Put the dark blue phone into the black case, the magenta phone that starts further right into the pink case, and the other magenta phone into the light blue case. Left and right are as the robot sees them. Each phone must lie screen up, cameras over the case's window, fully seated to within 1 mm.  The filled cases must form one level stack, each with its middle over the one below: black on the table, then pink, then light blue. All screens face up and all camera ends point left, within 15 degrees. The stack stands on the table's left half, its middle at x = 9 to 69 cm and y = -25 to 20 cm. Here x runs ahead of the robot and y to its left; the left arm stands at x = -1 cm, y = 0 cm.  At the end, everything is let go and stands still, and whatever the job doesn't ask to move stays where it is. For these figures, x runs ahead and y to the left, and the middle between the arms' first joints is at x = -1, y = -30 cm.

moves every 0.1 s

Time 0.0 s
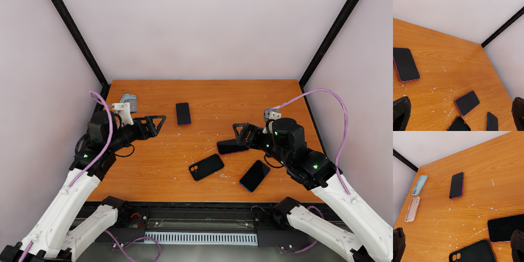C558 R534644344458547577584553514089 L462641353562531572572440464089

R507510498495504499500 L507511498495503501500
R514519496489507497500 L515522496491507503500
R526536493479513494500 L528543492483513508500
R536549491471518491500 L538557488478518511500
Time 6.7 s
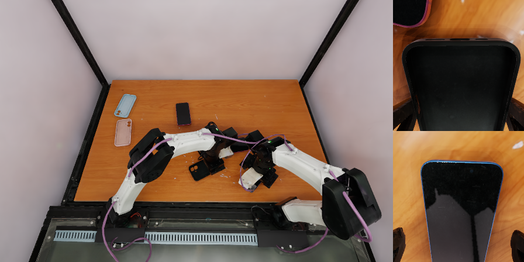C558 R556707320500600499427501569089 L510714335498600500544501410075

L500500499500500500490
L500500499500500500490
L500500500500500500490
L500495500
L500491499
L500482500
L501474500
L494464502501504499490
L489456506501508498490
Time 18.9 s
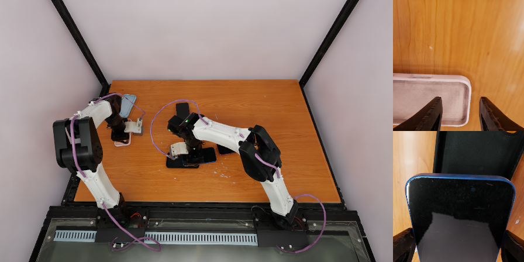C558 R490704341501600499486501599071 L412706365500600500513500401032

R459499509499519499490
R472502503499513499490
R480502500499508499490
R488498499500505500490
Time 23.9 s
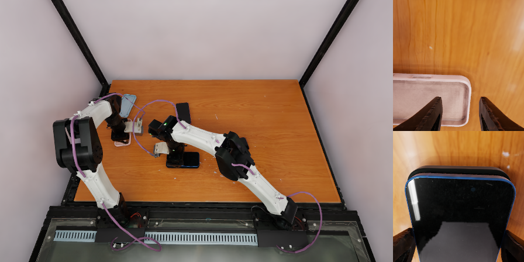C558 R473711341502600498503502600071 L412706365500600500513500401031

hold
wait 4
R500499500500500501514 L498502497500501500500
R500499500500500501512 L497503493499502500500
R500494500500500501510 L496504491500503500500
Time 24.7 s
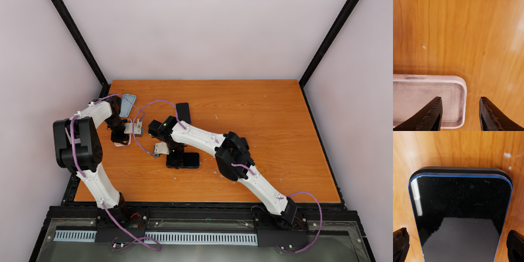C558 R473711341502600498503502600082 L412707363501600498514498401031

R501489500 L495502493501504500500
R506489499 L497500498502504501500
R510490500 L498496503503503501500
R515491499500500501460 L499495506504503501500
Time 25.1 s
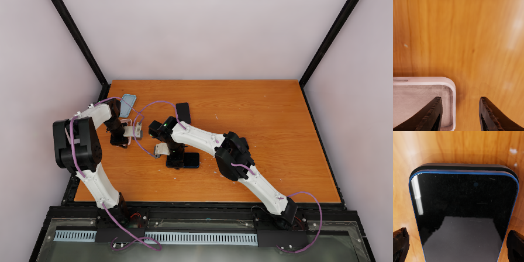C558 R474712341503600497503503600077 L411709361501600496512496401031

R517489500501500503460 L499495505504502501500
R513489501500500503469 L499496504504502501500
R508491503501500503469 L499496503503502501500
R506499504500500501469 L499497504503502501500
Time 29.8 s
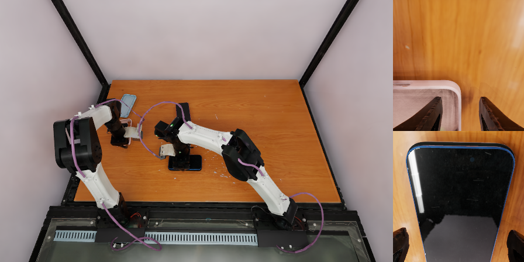C558 R480709338502600496502504600083 L411711362500600499510499401031

R502491501
R501493501
R501498501
hold
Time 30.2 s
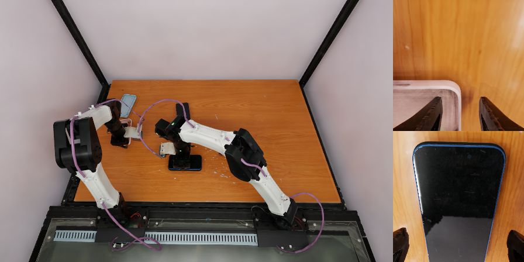C558 R480706339501600497502503600083 L411711362500600499510499401031

R501503499
R500503500
R500502500
R500502500
R500502500
R500502500
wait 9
R500504499500500500460
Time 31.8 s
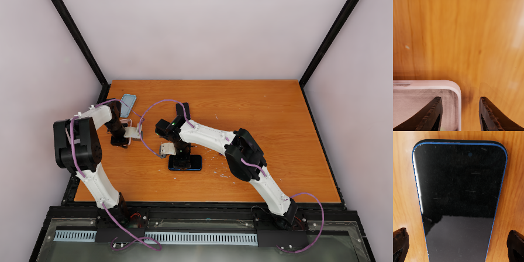C558 R480707339501600497502503600076 L411711362500600499510499401031

R501507497500500500460
R501509497500500500470
R501510497500500500495
R501513498500500500500
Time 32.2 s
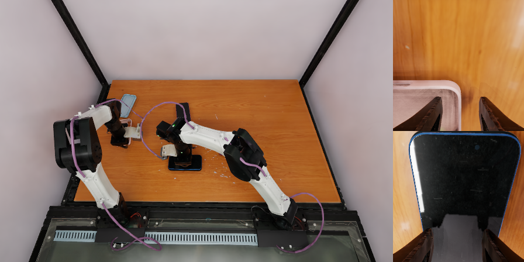C558 R482709338502600496502504600040 L411711362500600499510499401031

R503518498499500498500
R507524496498500496500
R510529494496500494500
R513535491495500492500
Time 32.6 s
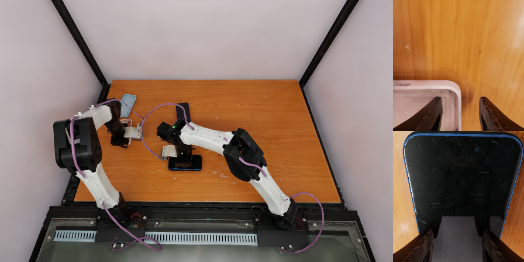C558 R482711338502600497502503600040 L411711362500600499510499401031

R516540489494500490500
R518544487493500489500
R520547487493500488500
R522549486492500487500
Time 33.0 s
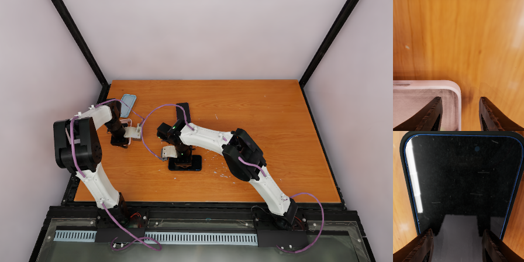C558 R482712338502600497502503600040 L411711362500600499510499401031

R524553484492500486500
R526555483491500485500
R527557482491500484500
R528557482491500484500
R528557482491500484500
R528557482491500485500
R528557482491500485500
R528557482491500485500
R527557482490500484500
R528557482490500484500
R527557482490500484500
R527557483491500484500
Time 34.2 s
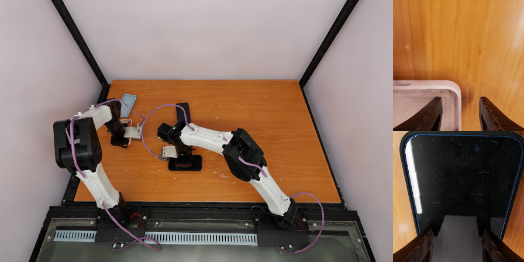C558 R482712338501600497502503600040 L411711362500600499510499401031

R517540488494500489500 L500500500500500500469
R508524493496500494500 L500500500500500500469
R503509497498500498500 L500500500500500500484
R497494501501500501500
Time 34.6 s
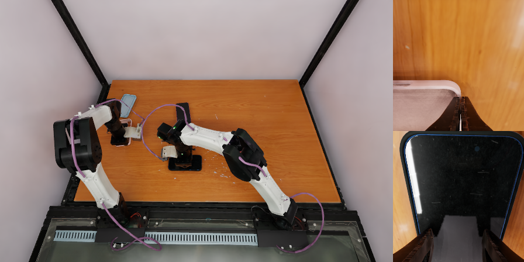C558 R482712338501600497502503600040 L411711362500600499510499401000

R497491500 L500495500
R497487500 L500491500
R497480501 L500483501
R498472501 L500474502
R512467499501500502500 L514468499501492500500
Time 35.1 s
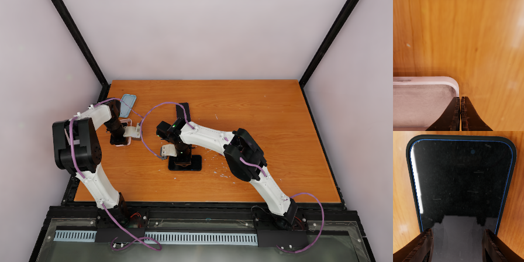C558 R481709339501600497502503600040 L411708362500600499511499401000

R528466496 L528466497501485501500
R555466492500500503511 L554473488500471501500
R571464492502500506511 L573481482498460502500
R582467493503500508518 L583490478497449502500
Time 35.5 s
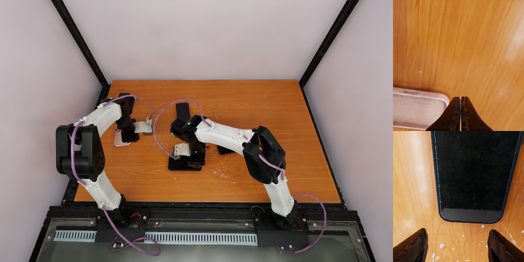C558 R499702335502600495504505600052 L429700360499600501529501404000

R581471494504499510511 L585497472496442503500
R578476494504497510517 L584500471495436503500
R578481493504496509511 L584500472495433503500
R576484492503495508516 L585500475495432503500
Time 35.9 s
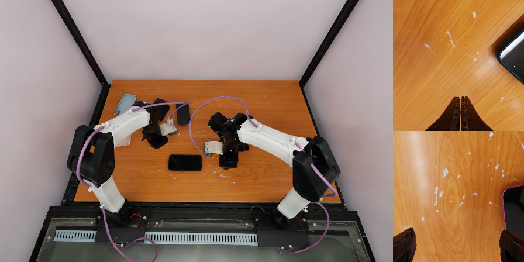C558 R528694332495600498508503600072 L456699351497600498568501426000

R574485491503494508509 L589501479495432503500
R563487490502493507512 L585503481495436502500
R555490489501492505507 L580505481495440502500
R540493487499491503507 L564508485495449502500
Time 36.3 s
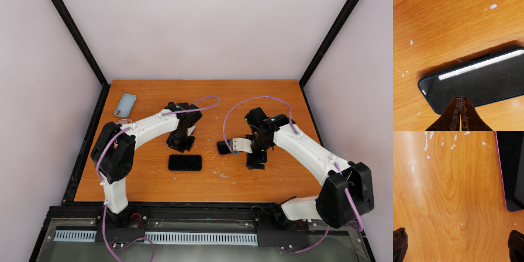C558 R549689332488599504509497600085 L483699346498600495595500468000

R530496486497491502500 L549511489495458502500
R516499486496492502500 L531515496496470502500
R507500488496494502500 L521517499497480502500
R501501489497495502500 L512513501498488502500
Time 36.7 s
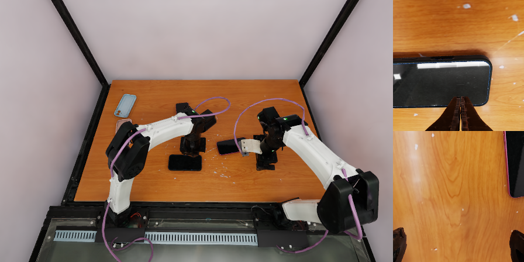C558 R555688331487599502504498600087 L492703342498600491600501494000

R499501490497497501500 L509509504499493501500
R499501491498498501500 L507505505500496500500
R499501492 L506503505
R499501493 L505504505
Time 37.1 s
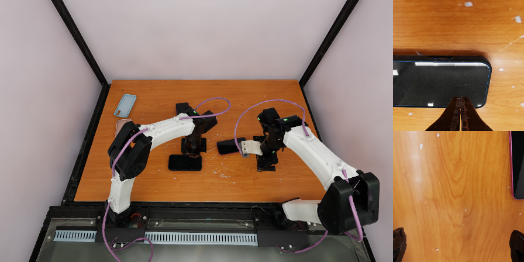C558 R555688330487599501503499600087 L493704342498600491600502498000

R499500495 L505504505
R499500497 L504504504
R500500499 L502503502
L501501501
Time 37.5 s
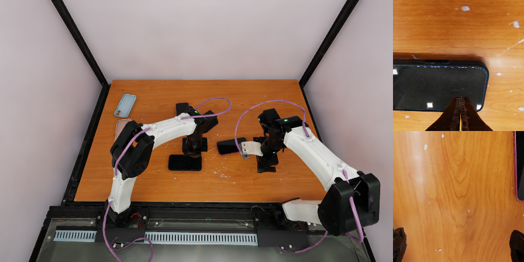C558 R555688329486599500502500600087 L494705343497600491600502499000

hold
hold
hold
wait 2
L490495503501505500514
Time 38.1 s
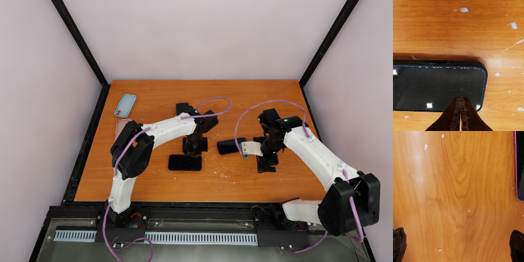C558 R555688329486599500502500600087 L494704344498600491600502499000

L479489505501511500506
L455488511502522500507
L433487516502531500500
L413488518503541500508
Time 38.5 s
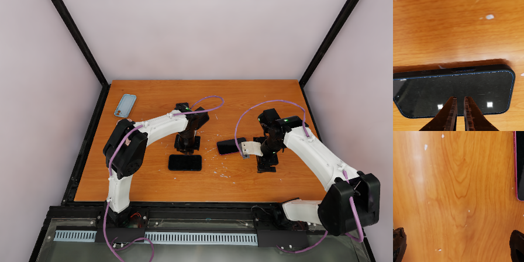C558 R555688329486599500502500600087 L483704347498599490599501484007

L406488522505549499507
L404492522506555499511
L405495522506559499507
L406496522506561499510
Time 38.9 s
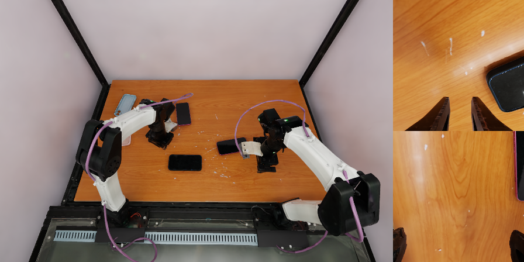C558 R555688329486599500502500600087 L454702354498600493584498446019

L407497521505562499507
L410499520505561499509
L413501518504560499505
L424506514503555500500
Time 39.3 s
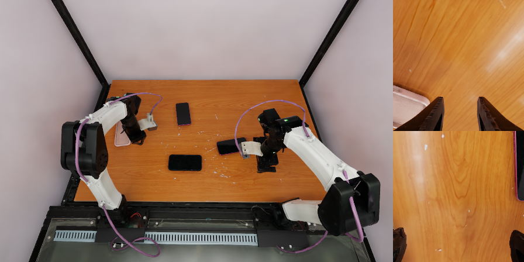C558 R555688329486599500502500600087 L426702361499600498552498415028

L436510511502550500500
L455512508501542500500
L467513508501534500500
L481507506501523500500
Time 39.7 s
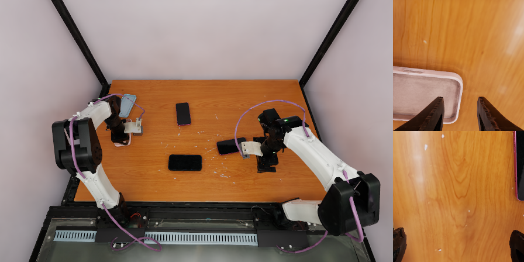C558 R555688329486599500502500600087 L411706363500600498520498402028

L490502504501515500500
L496499502501509500500
L497499500501506500500
L498499499500504500500
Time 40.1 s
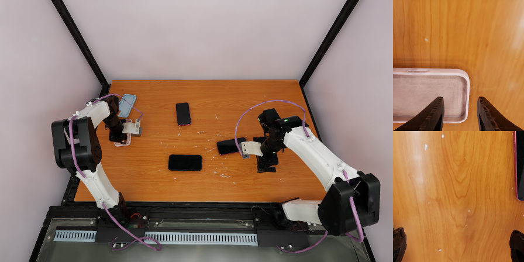C558 R555688329486599500502500600087 L410706364500600499512499401028

L498499499
L498499498
L498499498
L498499498
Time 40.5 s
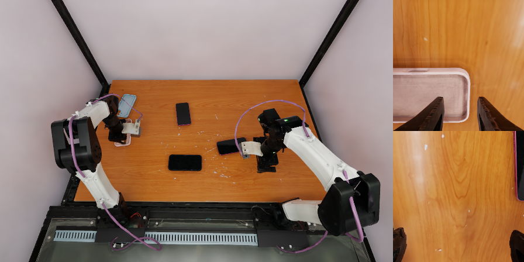C558 R555688329486599500502500600087 L410706364500600499509499400028

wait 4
L501502497
L501504495
L501506493
L501508490
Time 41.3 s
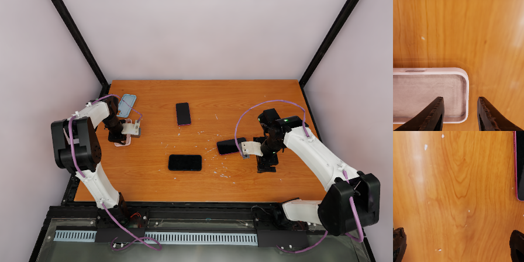C558 R555688329486599500502500600087 L410707364500600499509499400028

L501508491
L501506494
L501504497
L500504497
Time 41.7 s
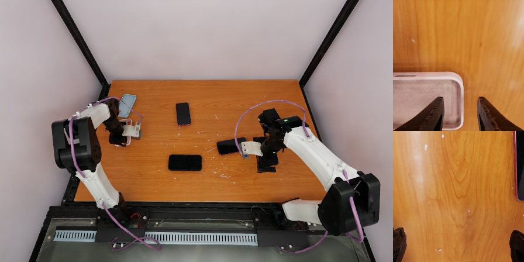C558 R555688329486599500502500600087 L410709363500600499509499400028

L500504497
L501504496
L501506495
L501508495
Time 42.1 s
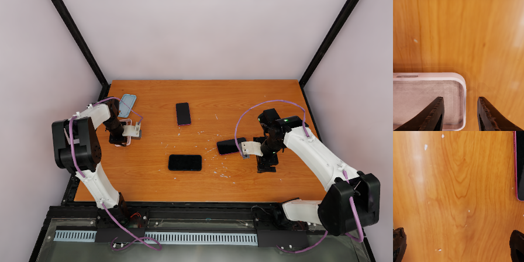C558 R555688329486599500502500600087 L410709363500600499509499400028

L501509494
L501510495
L501510495
L501510495
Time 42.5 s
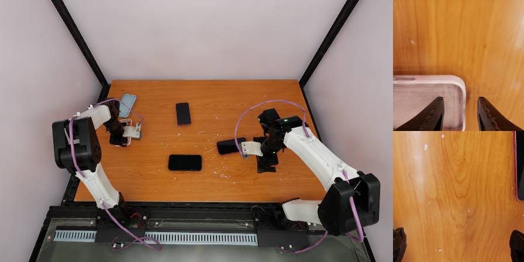C558 R555688329486599500502500600087 L410711363500600500509500400028

L501509495
L501508495
L501508494
L501508494
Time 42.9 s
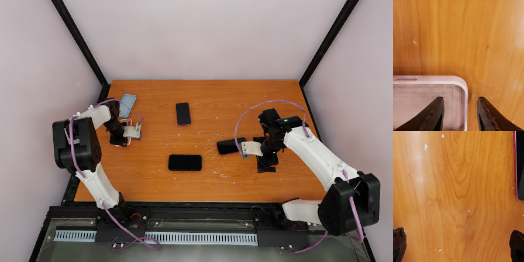C558 R555688329486599500502500600087 L410711363500600501509501400028

L501508493
L501507494
L501505496
L500503498
